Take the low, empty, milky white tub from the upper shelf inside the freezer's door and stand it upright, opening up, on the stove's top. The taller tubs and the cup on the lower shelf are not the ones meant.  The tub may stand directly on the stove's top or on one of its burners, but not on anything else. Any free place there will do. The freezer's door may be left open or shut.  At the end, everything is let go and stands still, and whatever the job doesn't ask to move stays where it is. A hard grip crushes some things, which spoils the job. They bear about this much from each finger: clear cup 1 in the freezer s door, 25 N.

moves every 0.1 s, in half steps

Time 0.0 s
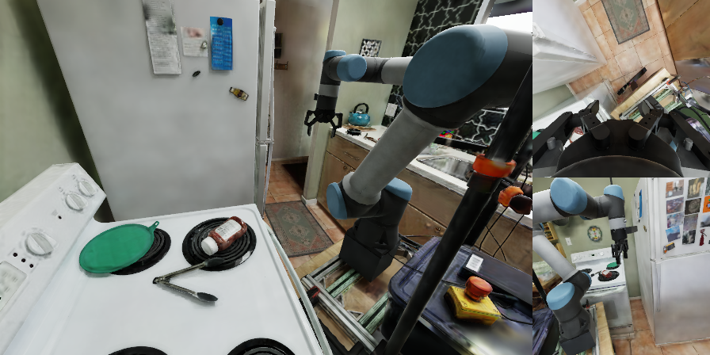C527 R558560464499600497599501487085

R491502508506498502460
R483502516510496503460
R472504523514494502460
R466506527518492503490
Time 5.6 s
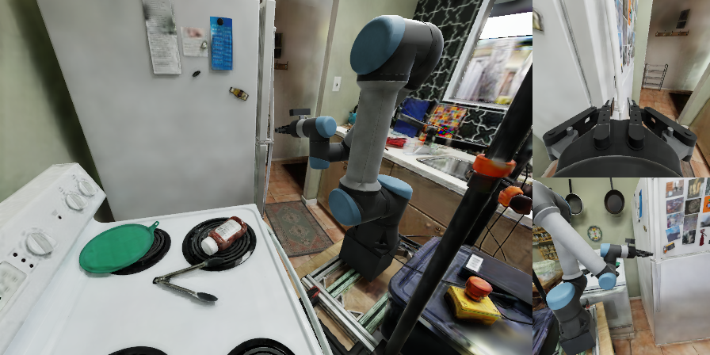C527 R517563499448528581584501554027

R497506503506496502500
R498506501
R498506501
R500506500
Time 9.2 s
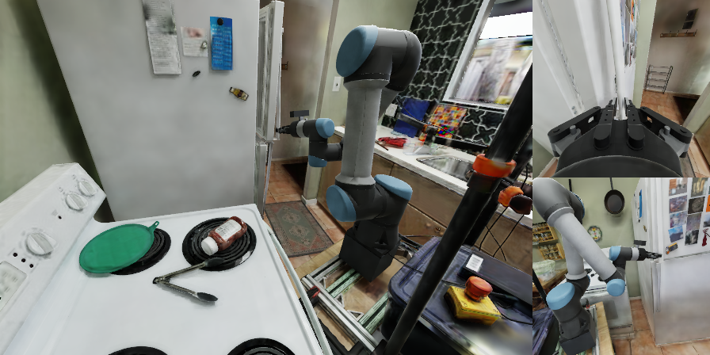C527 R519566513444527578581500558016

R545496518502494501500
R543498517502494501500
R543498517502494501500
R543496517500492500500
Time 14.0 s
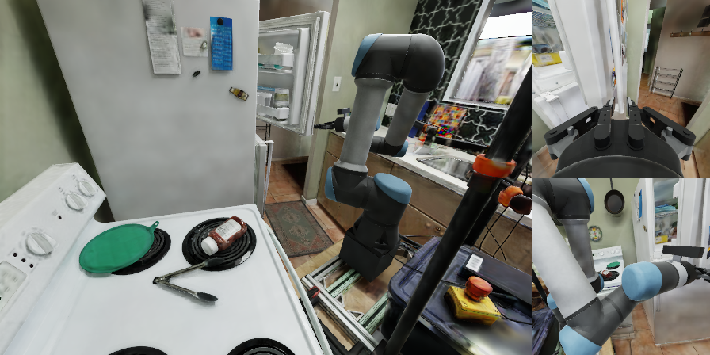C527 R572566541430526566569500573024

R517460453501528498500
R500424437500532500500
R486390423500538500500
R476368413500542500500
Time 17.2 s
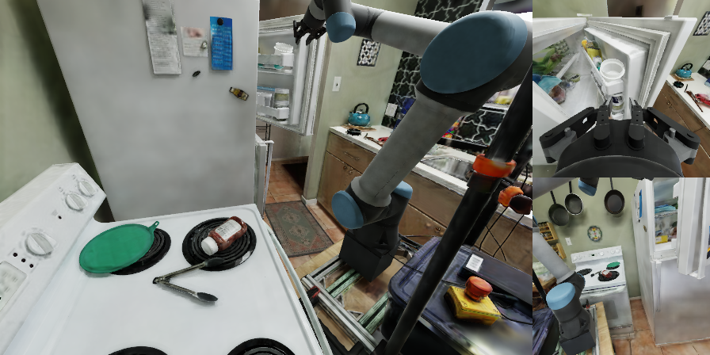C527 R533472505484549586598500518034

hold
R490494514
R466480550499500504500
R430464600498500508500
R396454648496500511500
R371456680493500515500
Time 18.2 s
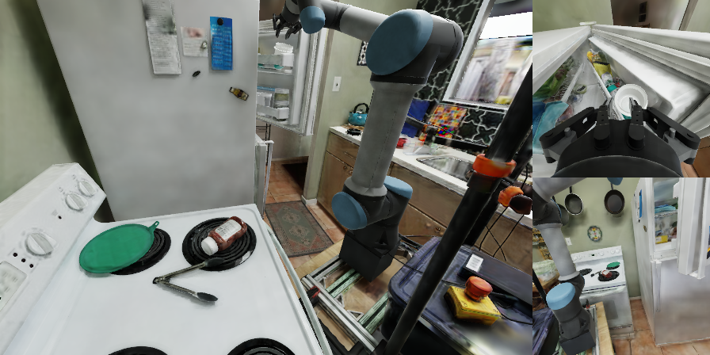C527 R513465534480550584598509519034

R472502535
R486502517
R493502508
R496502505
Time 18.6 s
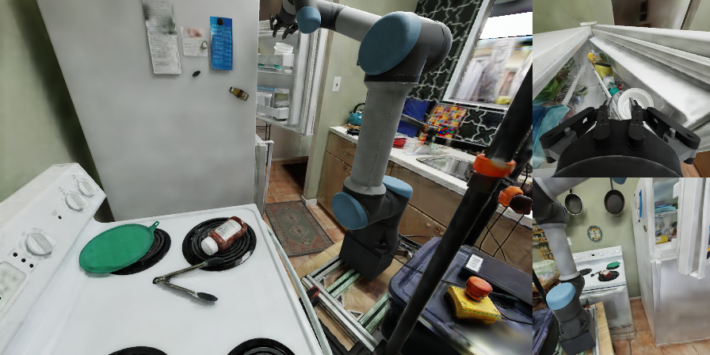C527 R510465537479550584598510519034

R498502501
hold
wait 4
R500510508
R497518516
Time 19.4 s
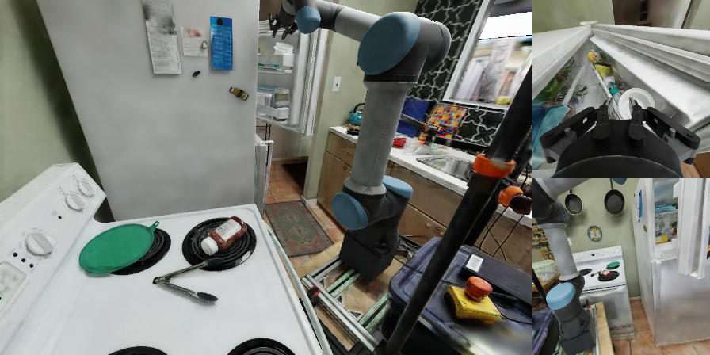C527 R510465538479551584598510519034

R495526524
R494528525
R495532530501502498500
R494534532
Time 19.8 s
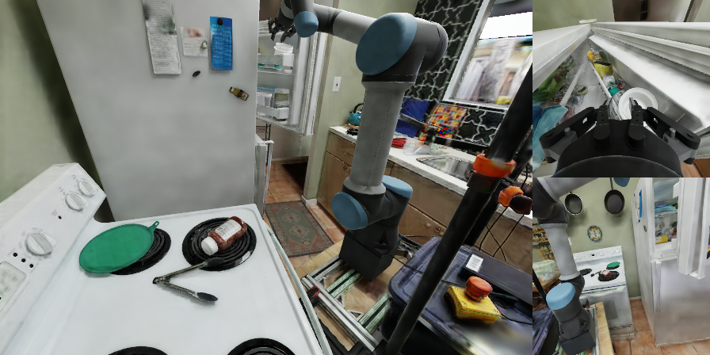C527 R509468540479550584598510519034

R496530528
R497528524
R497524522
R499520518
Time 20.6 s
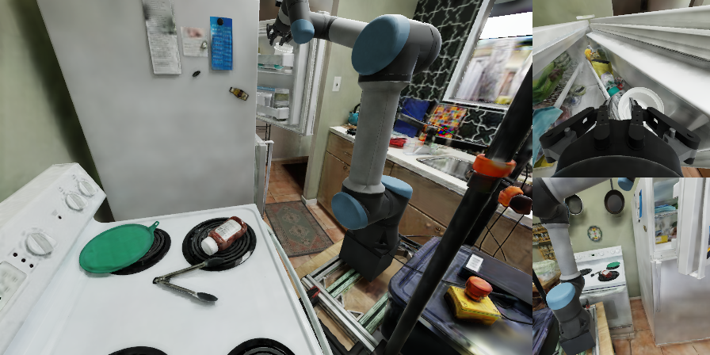C527 R508472544480550584598509518034

R504508507500500500466
R503506505500500500466
R503504505
R503504505500500500474
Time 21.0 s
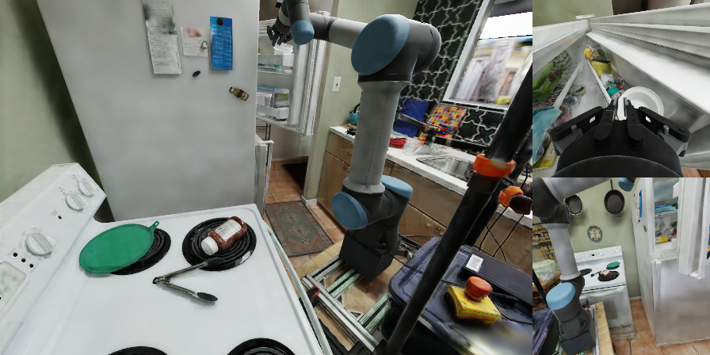C527 R508473544480550584598509518009

R503502503500500500488
R501502502500500500494
R501502502498500499494
R500502500498500499494
hold
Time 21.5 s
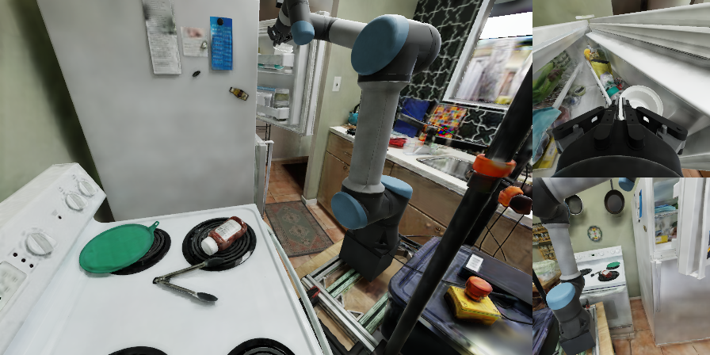C527 R508473545480550584598509518006

hold
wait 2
R497492503493500496494
R495482509486500491494
R492472512479500487494
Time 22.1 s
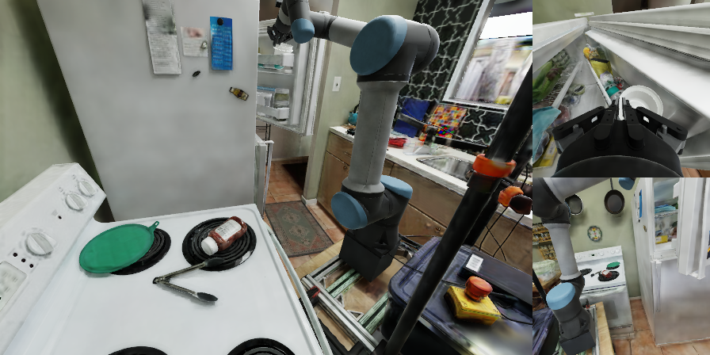C527 R508473545480553583598508518006

R491464514474500484494
R486460512468500482494
R483458509465500479494
R476464497470500482494
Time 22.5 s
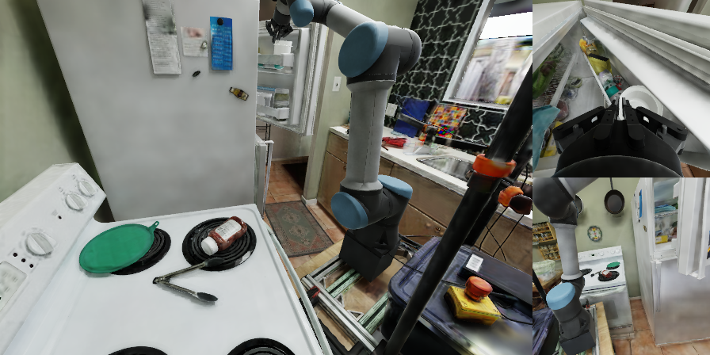C527 R507469548485564575598503517006

R471472485477500487494
R475480480486500491494
R474484475493500496494
R477486472
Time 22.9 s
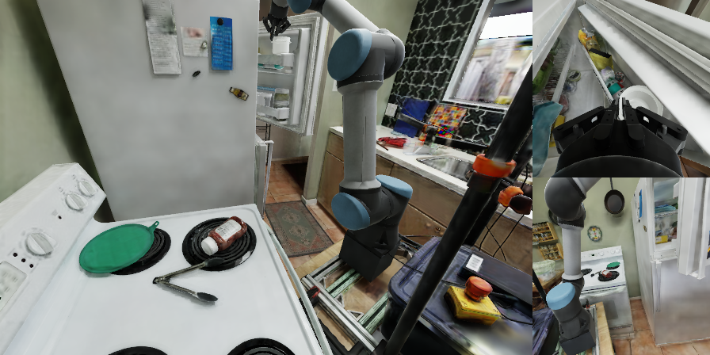C527 R504467546488571570599500517006

R479488473
R482486471
R484484472
R485482473
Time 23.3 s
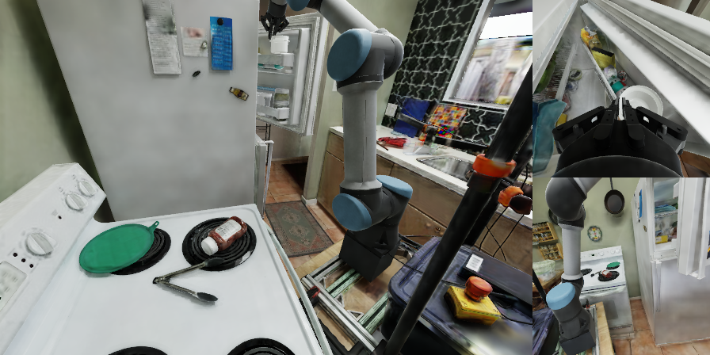C527 R502466544488571569599500517006

R487480473
R489476469
R488470465
R487466460
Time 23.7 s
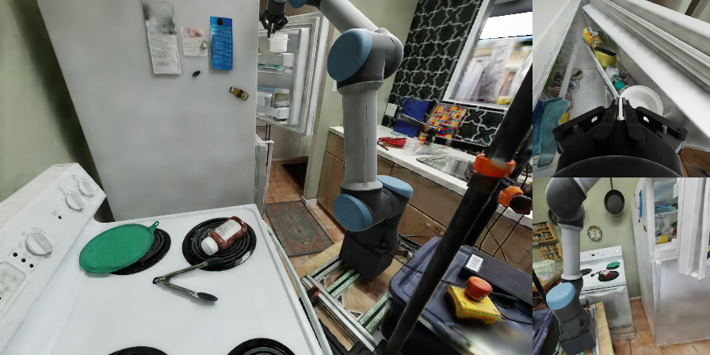C527 R501465541488571569599500517006

R486462456
R490468464
R492476472
R495482482
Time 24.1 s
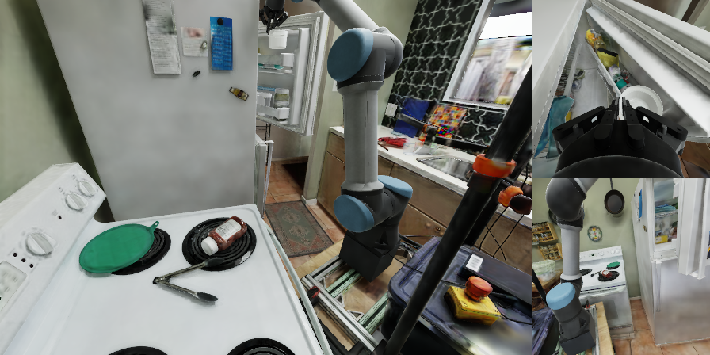C527 R500462538488571569599500517006

R496486486
R497488491
R498490493
R499494496
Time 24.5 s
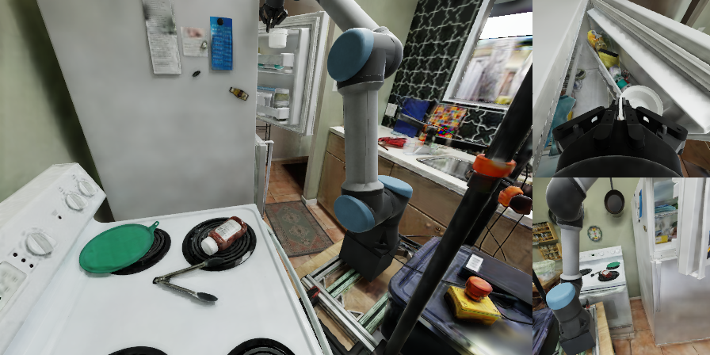C527 R499460537488571570599500517006

R499498498
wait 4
R505498491
R511494466500494500494
R520488429498488501494
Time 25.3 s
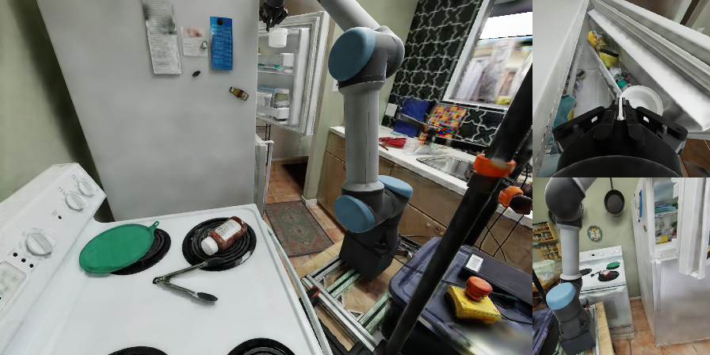C527 R500460535488571570598500518006

R532484382498480501494
R544486338497474503494
R556494297497468503494
R563510266496462505494
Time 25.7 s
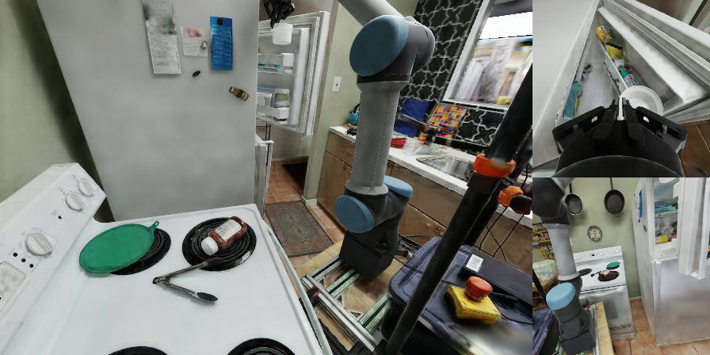C527 R505458518480571567596501527006

R571530250498460506494
R554532303499468504494
R554548305499468504494
R553560313499470504494
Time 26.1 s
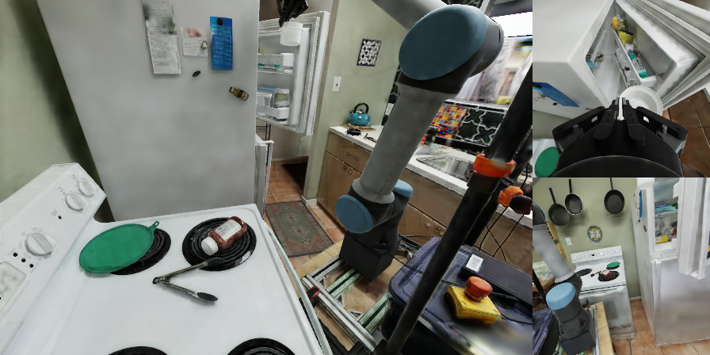C527 R512461491469571563591503541006

R552568317501470504494
R547570334501472504494
R535560373501478504494
R522544415499484502494
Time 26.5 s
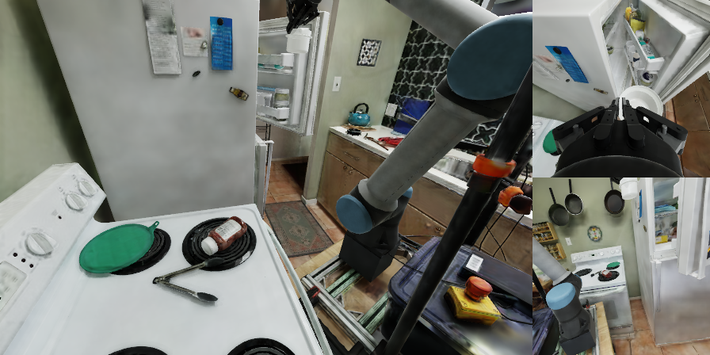C527 R518469471461570560586505551006

R511528451499490502494
R506516475
R502508488
R499504496
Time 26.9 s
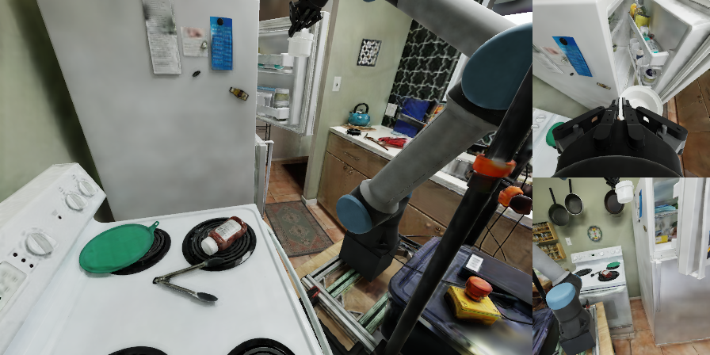C527 R519471467459570558584505553006

hold
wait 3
R495504503
R482514505500498500494
R460530507500494500494
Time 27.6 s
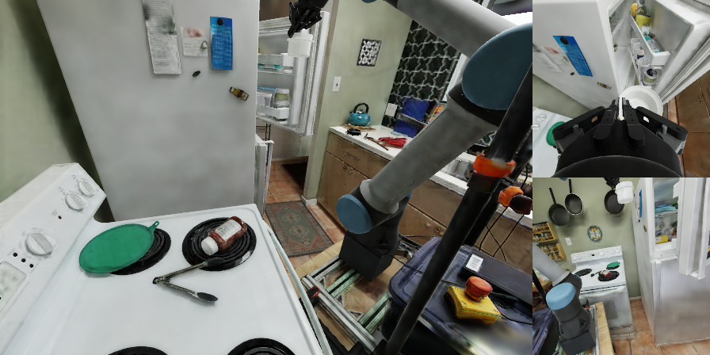C527 R518472467458570558584506554006

R433550507500488500494
R403574504500482500494
R373600497501476498494
R348626485501470498494
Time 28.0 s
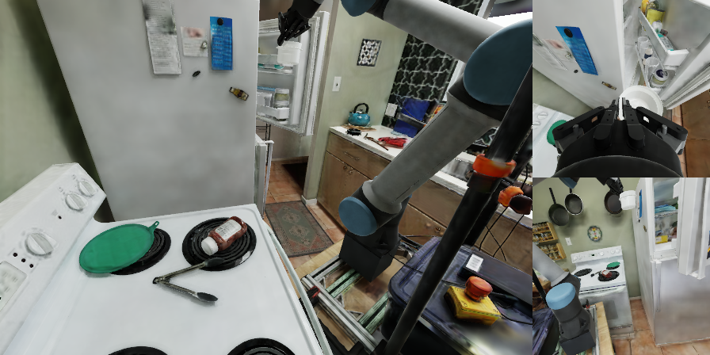C527 R508480468455570555580505559006

R325652465501464498494
R307676439500460500494
R350642443500468500494
R343660418500466500494
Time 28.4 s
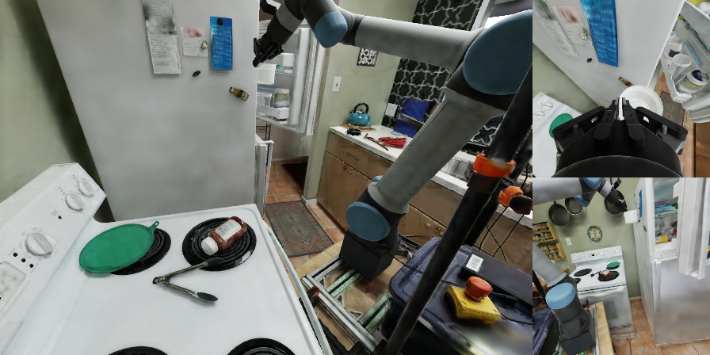C527 R487498463447570548570505571006

R342680389500462500494
R374648405498470499494
R368674372498464499494
R371698335498460499494
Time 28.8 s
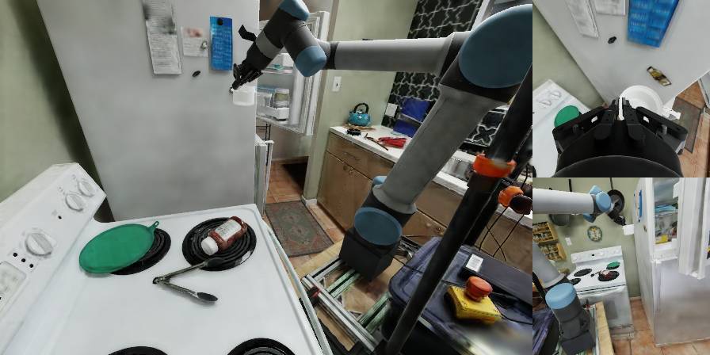C527 R470517451441570540560505580006

R401662361500468500494
R404688322500462500494
R435640363500472500494
R441668325500466500494
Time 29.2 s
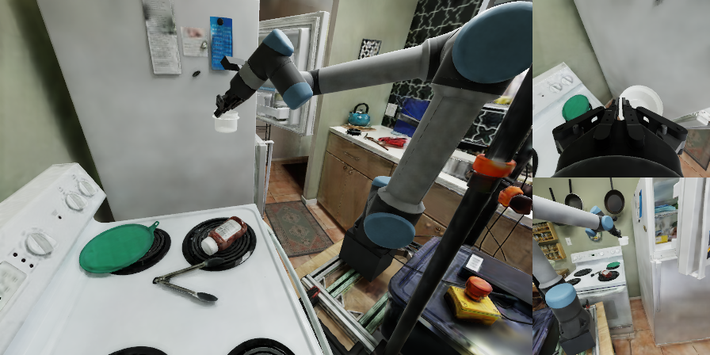C527 R458538432435570530547505588006

R454692287501460498494
R469660321501468498494
R486680286501462498494
R499632341500472500494
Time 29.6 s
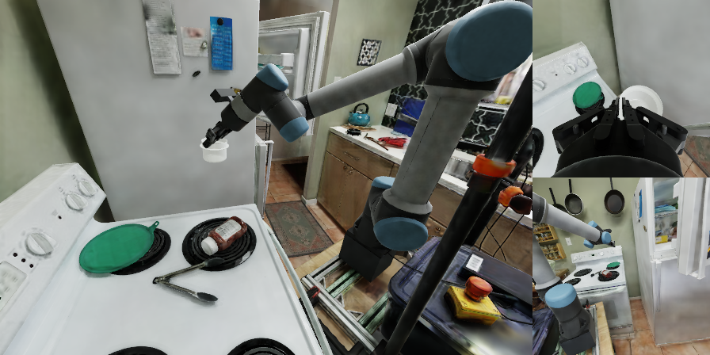C527 R454558410432570521534505594006

R519654307500466500494
R544670281500462500494
R543638319500468500494
R569650297500464500494
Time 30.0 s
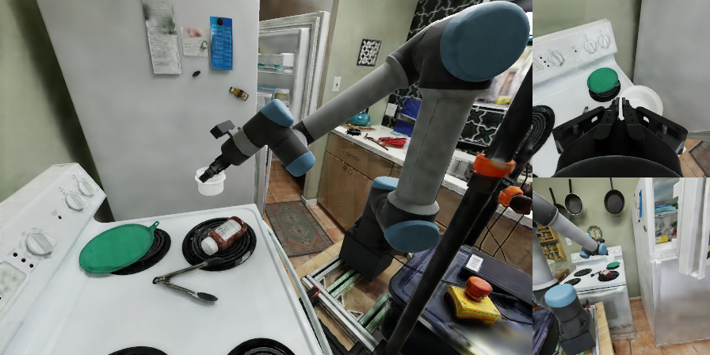C527 R457576386429570511520505598006

R596652291500462500494
R582620335500470500494
R605624327500466500494
R623620331501466498494
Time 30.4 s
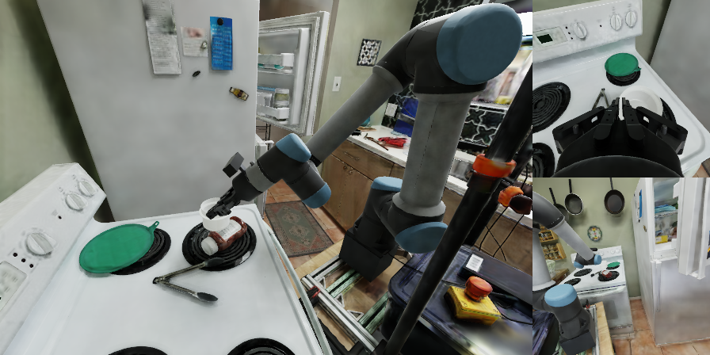C527 R467592365429570500506505600006

R645618329501464498494
R657612335501462498494
R660600353500464500494
R653584376500468500494
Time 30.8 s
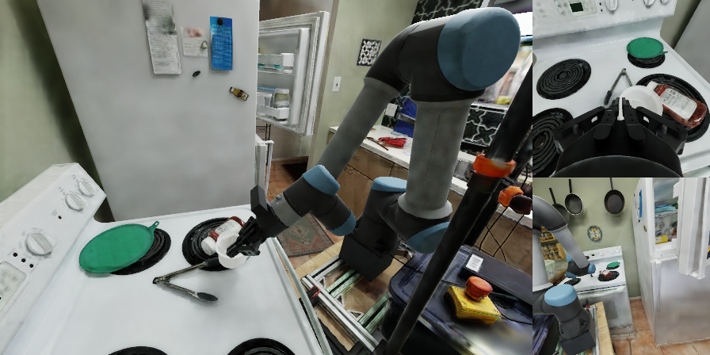C527 R485606345430570490490505599006

R636566399500472500494
R611550423500478500494
R583534448500484500494
R554522468500490500494
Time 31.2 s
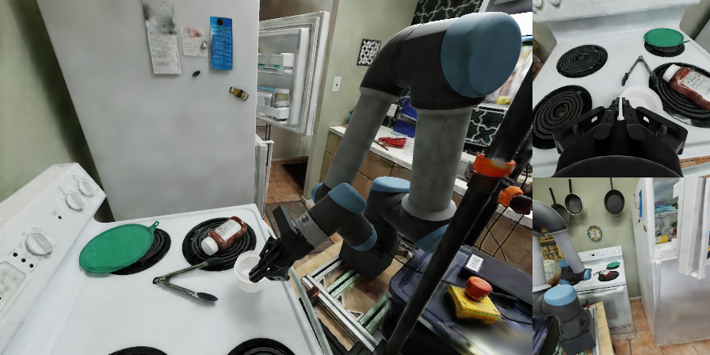C527 R499612335431570483480505598006

R531512482
R516508490
R508504494
R506504495
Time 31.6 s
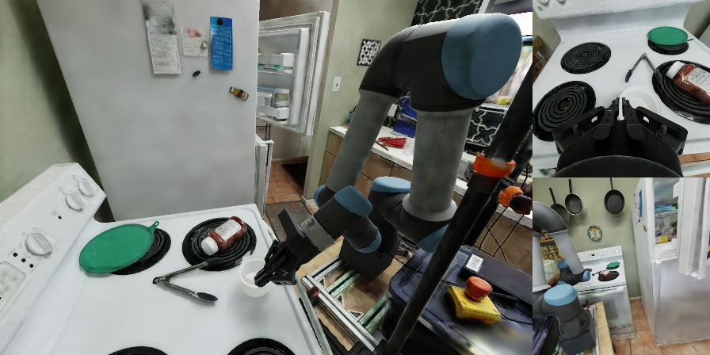C527 R501613333431570481479505598006

R503502497
R503502497
hold
hold
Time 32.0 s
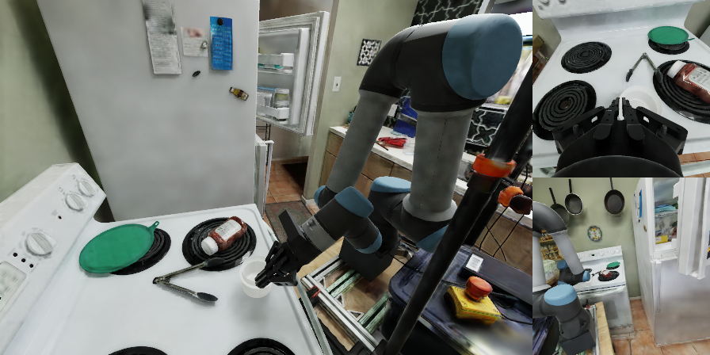C527 R502614333431570481479505598006

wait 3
R499502502501500498494
R499504502501500496494
R499504502
R498504501
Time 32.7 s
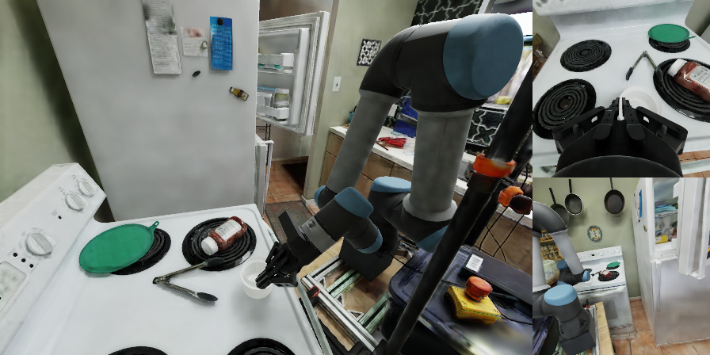C527 R502614333432571482479505598006

R496502501503498497494
R496500501
R496502501503498497494
R496502501
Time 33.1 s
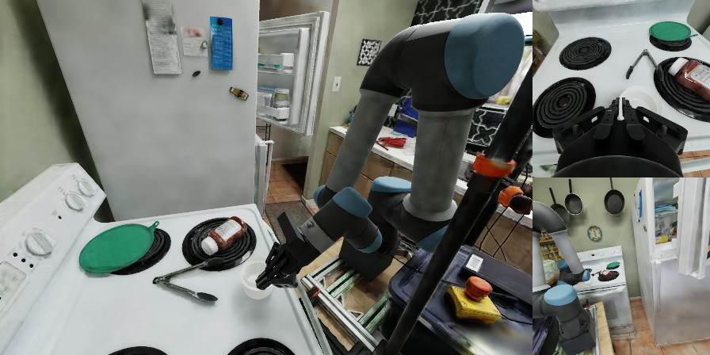C527 R502615333434573482478504597006

hold
R496500501
R496500501
R496502501
R498504501
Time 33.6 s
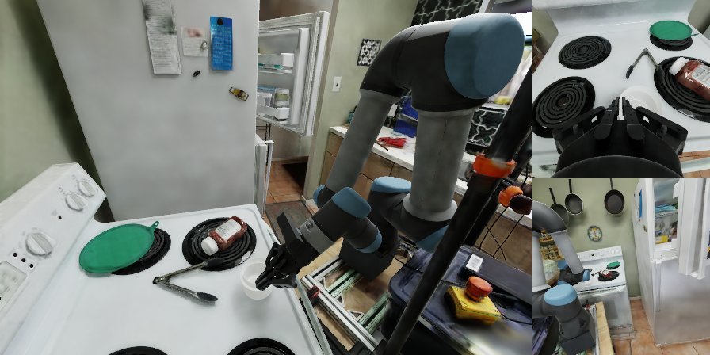C527 R502616333434573482478504597006

R498506499
R498508499
R498506499
R498508499
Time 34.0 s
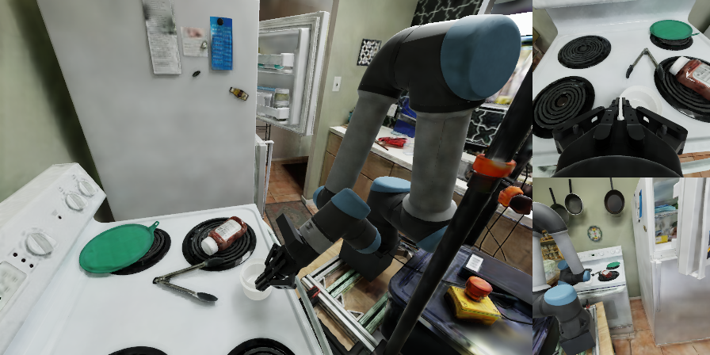C527 R502616333434573482478504597006

R500508500
R500508500
R500508500
R500500500
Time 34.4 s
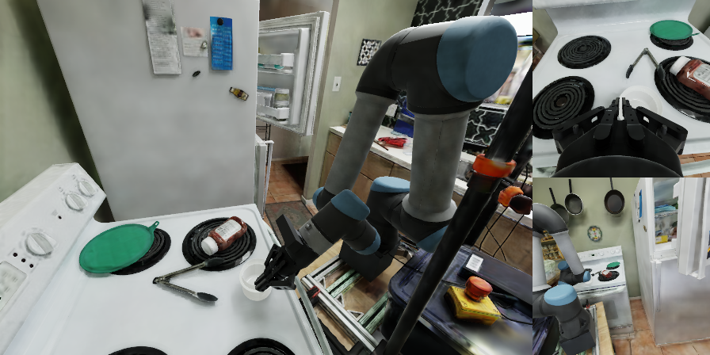C527 R502617333434573482478504597006

hold
hold
hold
R500500500500500500530
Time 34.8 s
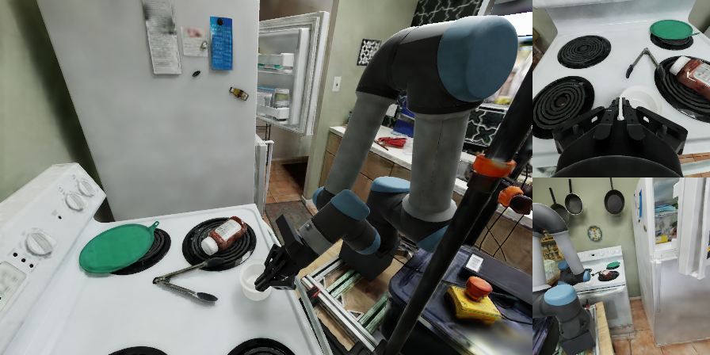C527 R502617333434573482478504597006

R500500500500500500530
R500500500500500500530
R500500500500500500530
R500500500500500500524
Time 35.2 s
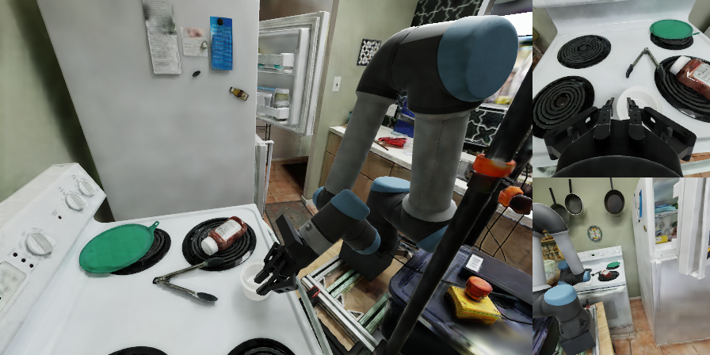C527 R502617333434573482478504597031

R500500500500500500511
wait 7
R506478502
R511456504
R521420506
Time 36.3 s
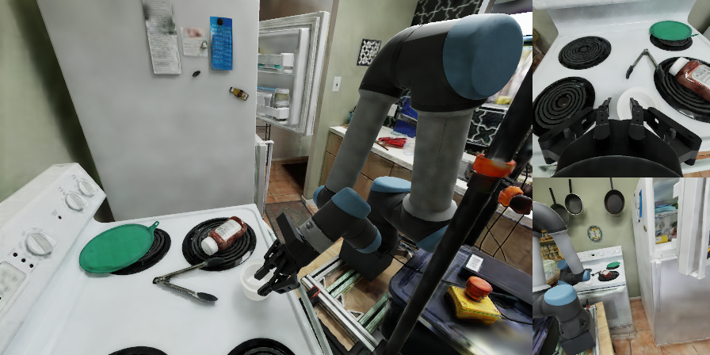C527 R502615333434573482478504597036

R531390509
R539370510
R543360511
R535392509
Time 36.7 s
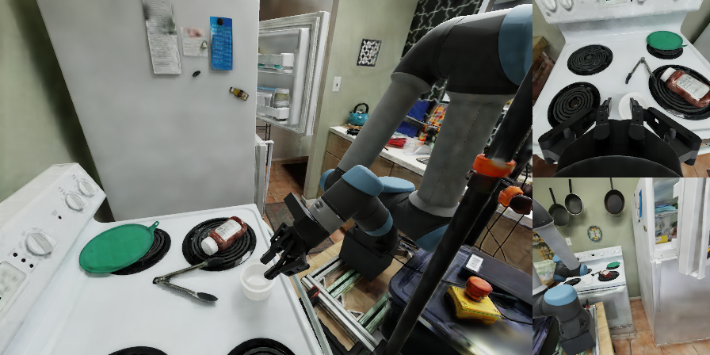C527 R506600334434573482478504597036

R527426506
R516458503
R508478500
R504490499
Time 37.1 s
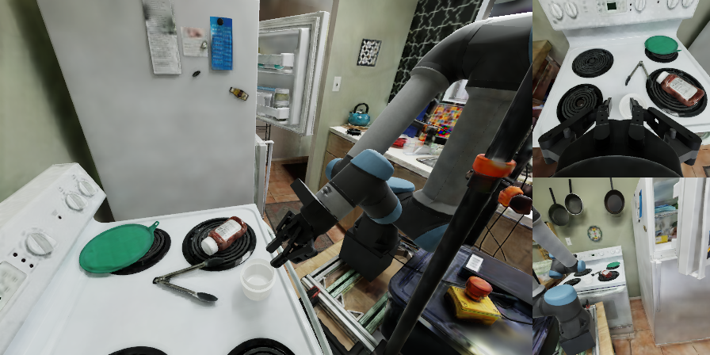C527 R508593335434573482478504597036

R502494499
hold
hold
hold
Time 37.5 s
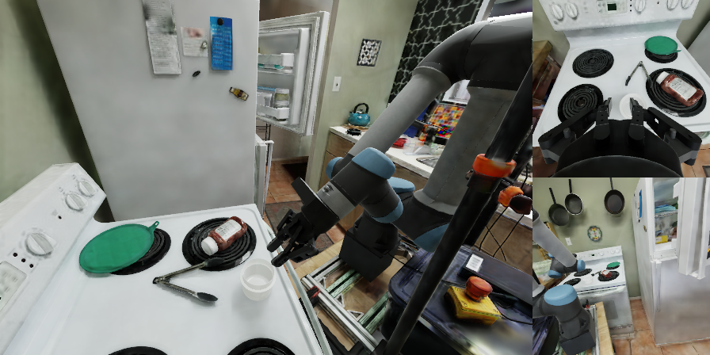C527 R508593335434573482478504597036

hold
hold
hold
hold
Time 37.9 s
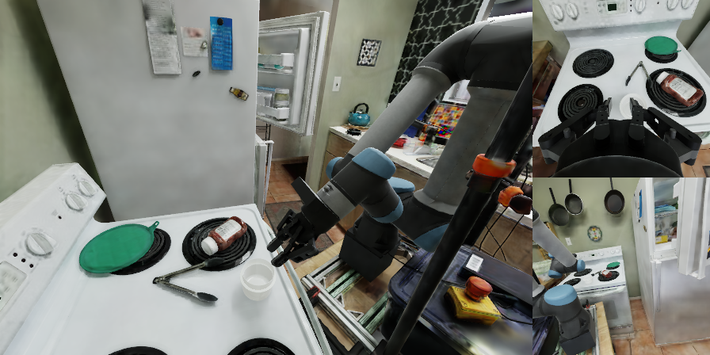C527 R508593335434573482478504597036

hold
hold
hold
hold
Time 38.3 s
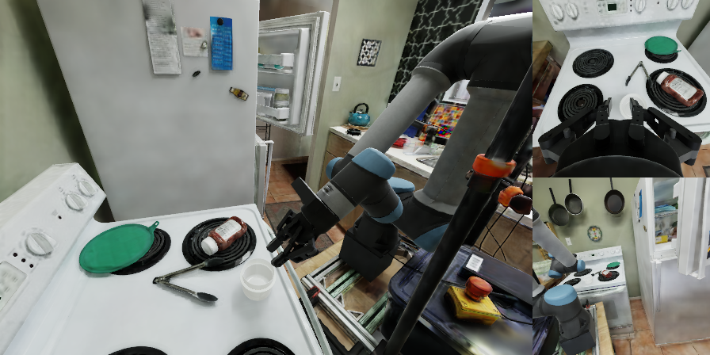C527 R508593335434573482478504597036

hold
hold
hold
hold
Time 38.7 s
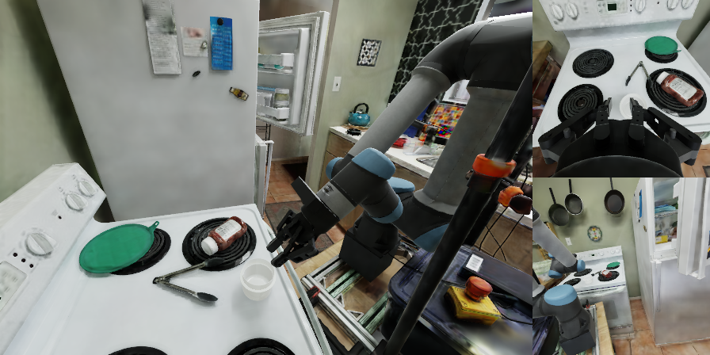C527 R508593335434573482478504597036

done
